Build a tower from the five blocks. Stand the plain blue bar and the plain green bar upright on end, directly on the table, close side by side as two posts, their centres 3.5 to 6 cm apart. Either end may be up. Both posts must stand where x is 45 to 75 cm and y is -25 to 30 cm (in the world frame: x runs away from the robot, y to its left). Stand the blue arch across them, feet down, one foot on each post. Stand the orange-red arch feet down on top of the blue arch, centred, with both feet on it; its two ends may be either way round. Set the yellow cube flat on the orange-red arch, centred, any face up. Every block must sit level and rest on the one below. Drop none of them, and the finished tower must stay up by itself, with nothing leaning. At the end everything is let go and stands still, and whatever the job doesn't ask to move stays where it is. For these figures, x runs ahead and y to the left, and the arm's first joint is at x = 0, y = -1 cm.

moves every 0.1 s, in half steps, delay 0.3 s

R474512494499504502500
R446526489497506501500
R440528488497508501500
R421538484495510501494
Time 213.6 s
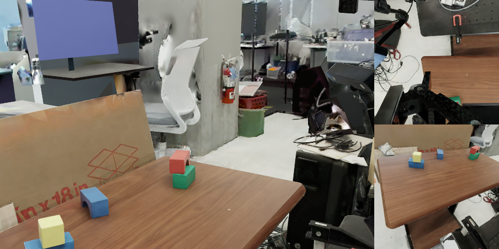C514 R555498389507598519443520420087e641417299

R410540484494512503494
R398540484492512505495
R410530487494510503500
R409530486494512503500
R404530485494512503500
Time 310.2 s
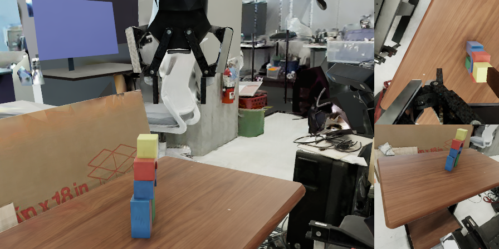C514 R497528388500600499400500501060e591408337

R498498503
hold
hold
hold
hold
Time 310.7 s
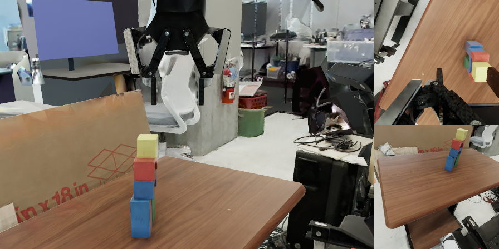C514 R496528388500600499400500501060e590409337

hold
hold
hold
hold
hold
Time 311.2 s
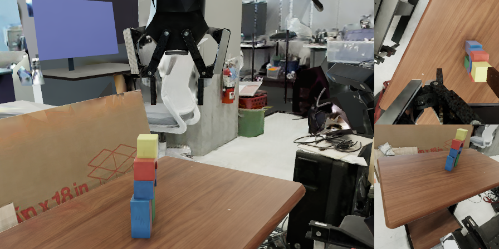C514 R496528388500600499400500502060e590409337

hold
hold
hold
hold
hold
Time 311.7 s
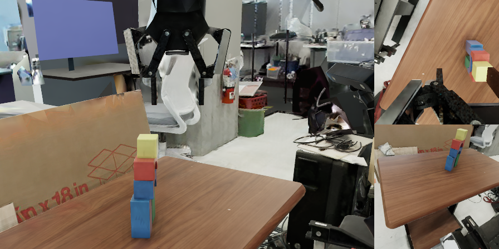C514 R496528389500600499400500502060e590409337

done
